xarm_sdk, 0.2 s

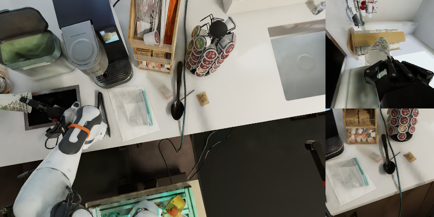R 613 360 199, 54 81 24, -5 -26 97, 8. Camera 355 -159 1028, 13 -3 -99, -20 -98 0
arm.set_servo_cartesian([612.7, 359.7, 199.3, 75.9, -5.7, 147.7])
arm.set_gripper_position(75)

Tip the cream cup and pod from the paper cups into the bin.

arm.set_servo_cartesian([610.0, 352.6, 198.7, 77.3, -5.0, 147.8])
